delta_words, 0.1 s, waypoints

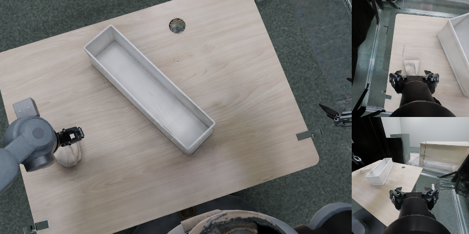R 396 1057 320, -55 57 61, 74 0 67, 101. L -302 1133 197, -5 99 14, 91 -1 41, 101. Camera 1212, 0 97 23, 100 0 0

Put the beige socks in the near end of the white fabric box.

L left 1 down 2 near 2 tipaway 0
